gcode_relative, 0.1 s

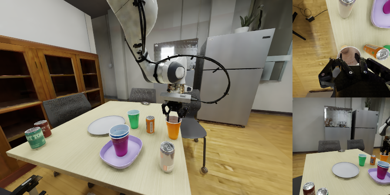R 602 -329 111, -2 2 -100, 19 98 1, 54. Camera 101 -292 388, 94 22 -27, 22 -97 -3

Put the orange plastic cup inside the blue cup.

G91 G1 X-0.3 Y0.1 Z0.1 A0.0 B0.0 C0.0 S53.6
